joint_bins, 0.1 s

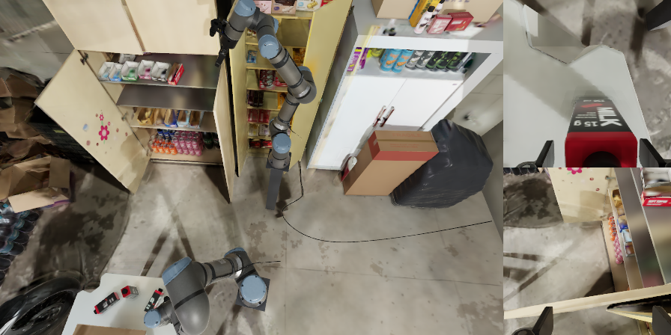R joints -72 -78 -47 -119 81 16, 376 -493 915, 46 -2 -89, -1 -100 2, 88. L joints -46 -121 -129 -19 90 144, 421 649 96, 0 1 -100, -98 19 0, 77. Camera -11 518 1725, 11 -48 -87, -98 -22 0

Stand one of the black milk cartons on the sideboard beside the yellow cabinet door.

128 128 128 128 128 128 255 128 128 128 128 128 128 226
